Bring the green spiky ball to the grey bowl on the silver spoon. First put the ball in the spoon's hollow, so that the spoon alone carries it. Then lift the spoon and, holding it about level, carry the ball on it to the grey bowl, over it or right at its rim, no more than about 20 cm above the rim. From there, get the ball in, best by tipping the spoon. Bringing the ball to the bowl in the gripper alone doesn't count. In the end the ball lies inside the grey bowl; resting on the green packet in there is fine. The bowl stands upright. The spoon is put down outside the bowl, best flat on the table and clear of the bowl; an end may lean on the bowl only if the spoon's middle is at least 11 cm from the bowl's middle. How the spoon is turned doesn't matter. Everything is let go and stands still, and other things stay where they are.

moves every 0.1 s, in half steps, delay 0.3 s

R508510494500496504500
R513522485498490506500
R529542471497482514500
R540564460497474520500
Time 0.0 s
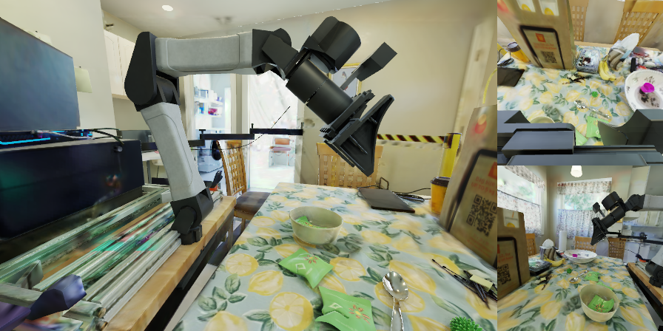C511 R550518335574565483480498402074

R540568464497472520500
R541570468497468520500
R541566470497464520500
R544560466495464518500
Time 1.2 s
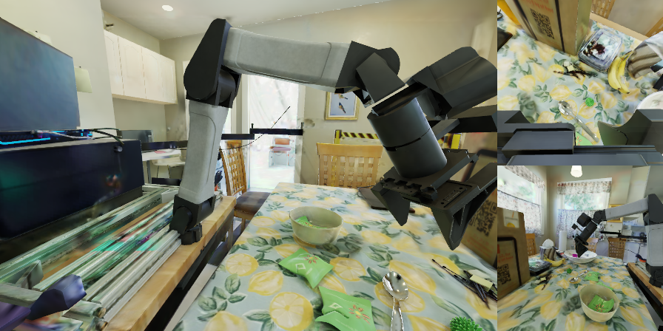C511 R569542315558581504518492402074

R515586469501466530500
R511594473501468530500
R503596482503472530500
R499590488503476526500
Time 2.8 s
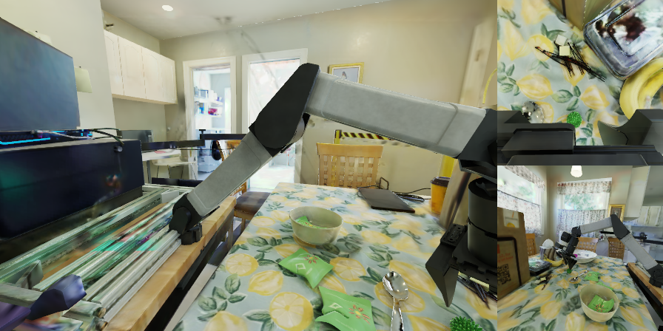C511 R582568304539591515547494412074

R481552513507498512500
R480550511507498512500
R480548511507498512500
R480546511507498512500
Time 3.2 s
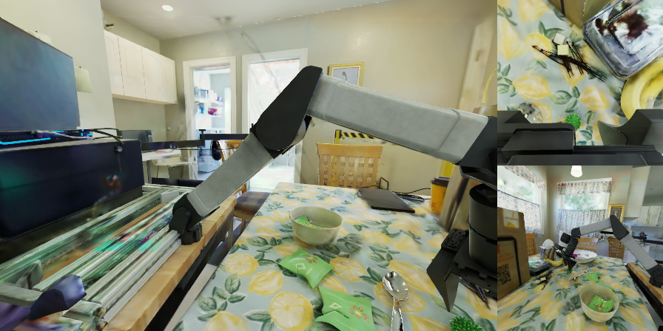C511 R583570304539591515547494412074

R482544511505498512500
R486532509504498508500
R494512504
R500496502
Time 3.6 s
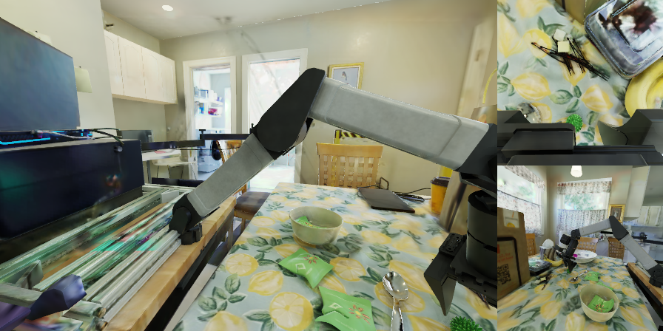C511 R581574304536592516548497412074

R504490500
R504490500
R504490500
R502492500
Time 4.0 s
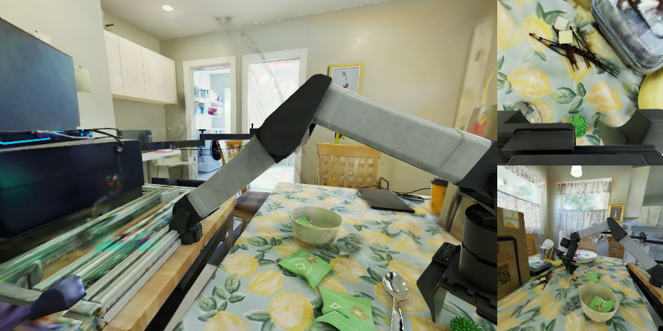C511 R580577305533593518548500412074

R504492500
R502492500
R502492498
R502492500
R502492500
R502492500
R502492500
R502492500
R502492500
R502492500
R502492500
R502494500500500498460
R502494500500500498460
R502494500500500500460
R502498500500500500476
R500500500500500500492
R500500500500500500492
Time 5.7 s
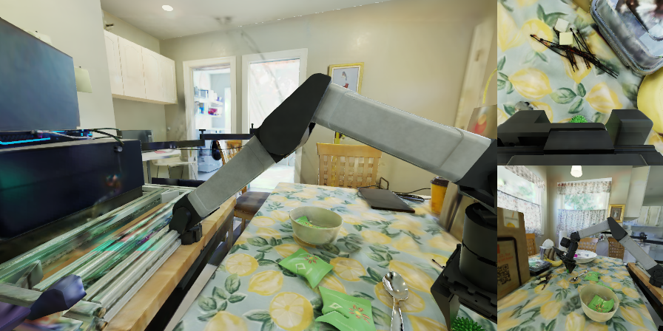C511 R580576305534592518548499412023

R500500500500500500493
R500486502
R498474504500498500490
R493452516498492500490
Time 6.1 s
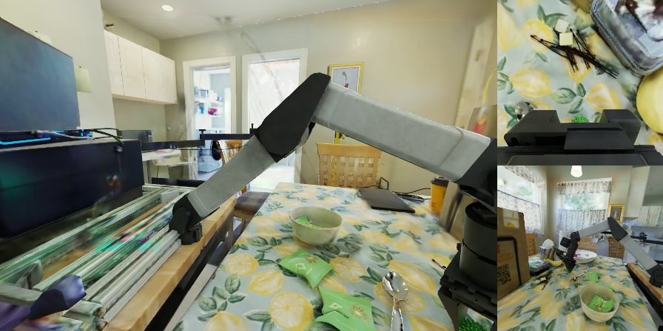C511 R580576305534592518548499412023

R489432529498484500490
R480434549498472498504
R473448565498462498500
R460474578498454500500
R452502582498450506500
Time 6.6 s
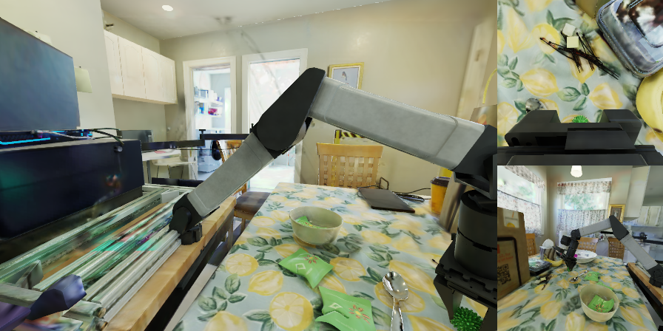C511 R579569308533592519553498415022

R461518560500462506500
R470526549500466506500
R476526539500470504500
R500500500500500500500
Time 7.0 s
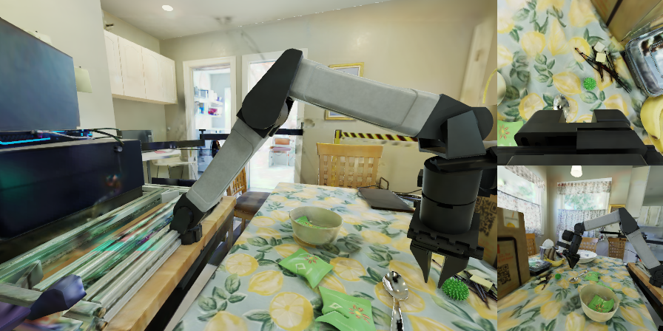C511 R574564321530592525571497429017

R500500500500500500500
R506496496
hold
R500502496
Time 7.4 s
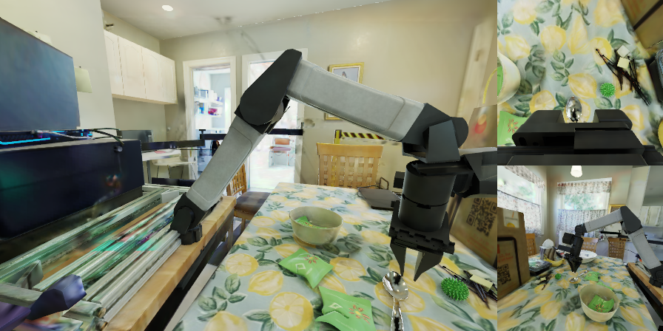C511 R572565325526592528576498435015

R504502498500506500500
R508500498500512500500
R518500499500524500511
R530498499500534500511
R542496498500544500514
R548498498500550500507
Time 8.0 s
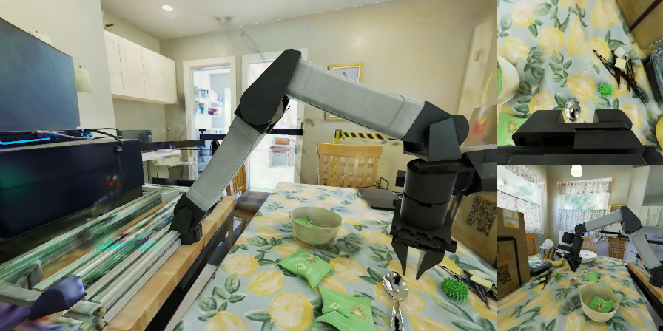C511 R572565325527592527574499433020

R548512496500556502514
R540528496502558508508
R538540496502560510514
R536540496502560510508
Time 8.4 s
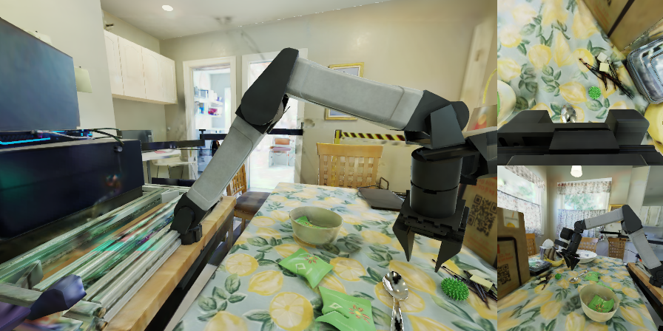C511 R579559326536591521559495419037

R538534496502560510515
R540530496502560508508
R540532496502558508514
R532538496502558510507
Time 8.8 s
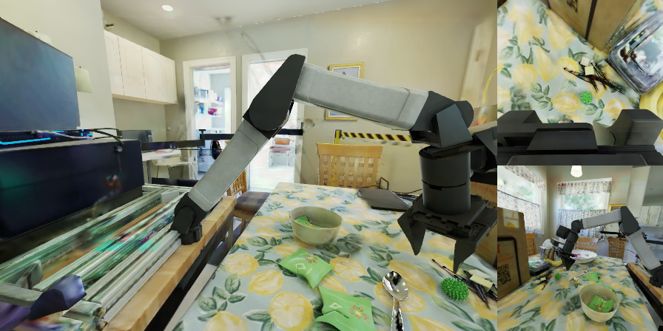C511 R585559326540591512536497407055

R528558497503550512510
R520576497503544514500
R510588498503532514500
R506590496501522514500
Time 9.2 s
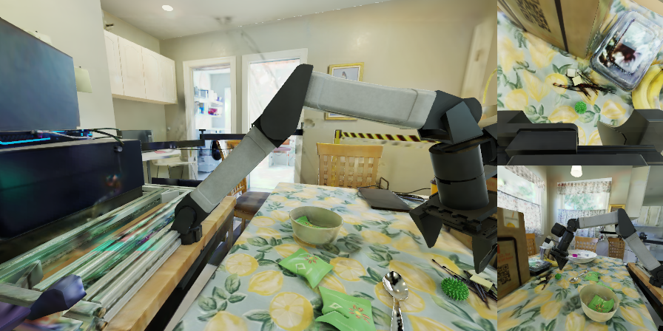C511 R593558327544590503512497401071

R506580494500514510500
R506574494498510508500
R506570496498506508500
R500568496498506508500
